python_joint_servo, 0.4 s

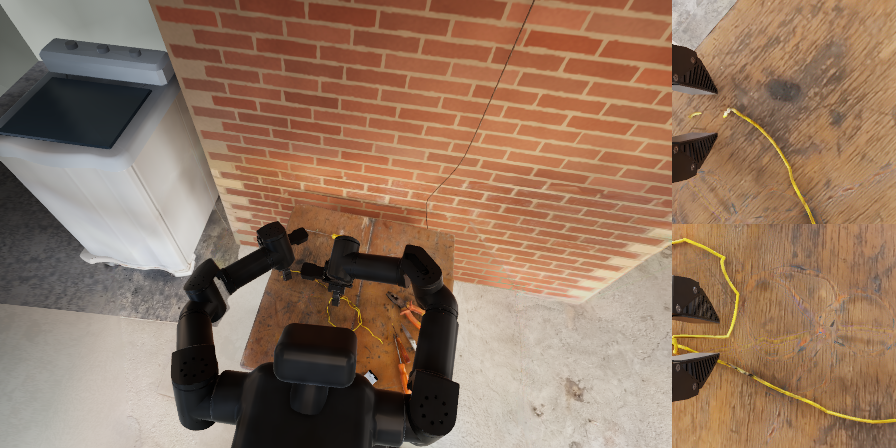R joints -89 -15 108 -88 -69 67 18, 433 -29 29, 0 0 -100, 99 -11 0, 29. L joints -64 26 -72 -76 0 83 -64, 516 182 19, -1 1 -100, -81 -58 0, 38. Camera -118 -45 1323, 56 3 -83, 9 -100 2
right.servo_j([-1.559, -0.259, 1.891, -1.536, -1.207, 1.166, 0.320])
right.gripper.move(0.029)
left.servo_j([-1.122, 0.457, -1.258, -1.329, -0.008, 1.449, -1.112])
left.gripper.move(0.038)

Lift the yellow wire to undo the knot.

right.servo_j([-1.561, -0.256, 1.891, -1.532, -1.206, 1.169, 0.322])
right.gripper.move(0.000)
left.servo_j([-1.118, 0.455, -1.252, -1.329, -0.008, 1.446, -1.110])
left.gripper.move(0.037)
